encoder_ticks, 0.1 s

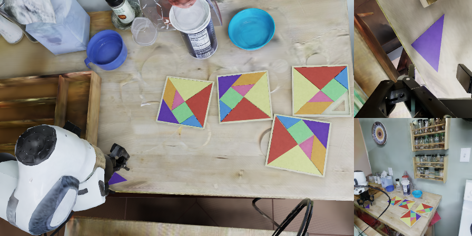R joints 147 56 -91 -169 81 123 97, 240 145 27, -3 0 -100, 89 -46 -2, 60. Camera 144 -205 856, 28 24 -93, 7 -97 -23
3716,2684,1007,126,2973,3442,3148,60

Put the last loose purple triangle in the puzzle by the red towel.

3727,2692,1015,146,2981,3450,3182,61
